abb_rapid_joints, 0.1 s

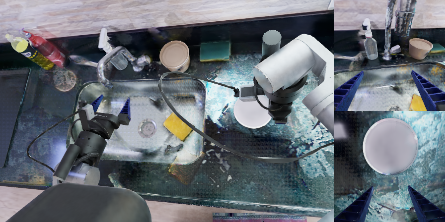R joints -64 -63 49 -87 -78 91 -139, 423 -294 208, 0 3 -100, 100 -7 0, 75. L joints 12 10 1 -133 17 39 94, 439 223 263, 96 -14 -26, -13 -99 3, 103. Camera 150 -200 1005, 30 29 -91, 9 -96 -27
T_ROB_R: MoveAbsJ [-63.9,-62.9,49.4,-86.9,-77.7,90.6,-139.4], vmax, fine, tool0;
T_ROB_R: g_MoveTo 74.7;
T_ROB_L: MoveAbsJ [12.1,10.2,0.8,-133.3,17.2,38.5,93.9], vmax, fine, tool0;
T_ROB_L: g_MoveTo 103.4;

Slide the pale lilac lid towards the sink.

T_ROB_R: MoveAbsJ [-63.4,-62.5,49.5,-86.3,-77.1,89.7,-139.4], vmax, fine, tool0;
T_ROB_R: g_MoveTo 73.6;
